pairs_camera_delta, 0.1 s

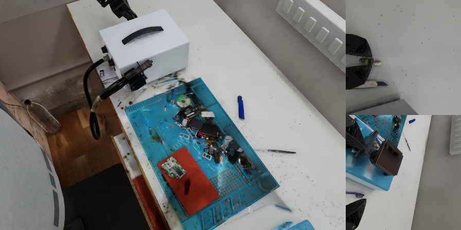R 249 382 381, 48 -27 83, 78 56 -27, 92. L -134 -365 1008, 46 29 84, 34 82 -47, 14. Camera 710, 0 -49 -87

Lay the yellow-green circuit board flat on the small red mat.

L: position x=-1 y=-1 z=-3 rotation rx=+0.0 ry=+0.1 rz=+0.0 grip=-8
